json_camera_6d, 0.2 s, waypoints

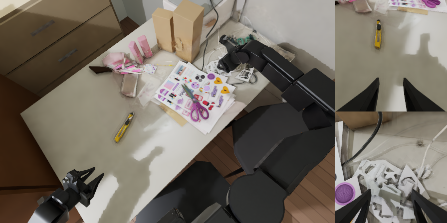R 263 -227 809, -27 -1 96, 73 -66 20, 62. L -250 219 612, 44 -42 79, 86 43 -25, 38. Base. Camera 722, -9 -37 -92
{"right": {"position": [0.263, -0.227, 0.809], "rotation": [-0.631, -0.753, -0.185, 0.727, -0.657, 0.197], "gripper": 0.062}, "left": {"position": [-0.250, 0.219, 0.612], "rotation": [0.236, -0.797, -0.556, 0.865, 0.433, -0.254], "gripper": 0.038}, "base": [0.000, 0.000, 0.000]}

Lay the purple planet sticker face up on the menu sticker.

{"right": {"position": [0.267, -0.218, 0.800], "rotation": [-0.678, -0.721, -0.143, 0.691, -0.692, 0.210], "gripper": 0.064}, "left": {"position": [-0.250, 0.219, 0.612], "rotation": [0.236, -0.797, -0.555, 0.865, 0.433, -0.254], "gripper": 0.038}, "base": [0.000, 0.000, 0.000]}
